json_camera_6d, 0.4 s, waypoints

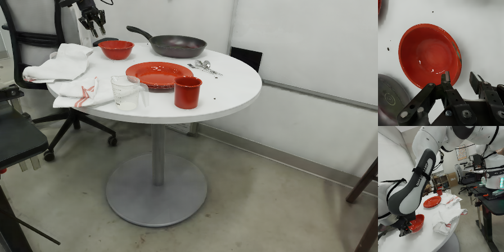R -425 -437 1156, 30 86 42, -92 15 35, 40. Camera 357, 7 -85 -52
{"arm": {"position": [-0.425, -0.437, 1.156], "rotation": [-0.238, 0.490, -0.839, -0.925, 0.151, 0.350], "gripper": 0.040}}

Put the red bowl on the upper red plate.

{"arm": {"position": [-0.417, -0.395, 1.168], "rotation": [-0.240, 0.488, -0.839, -0.925, 0.146, 0.350], "gripper": 0.040}}
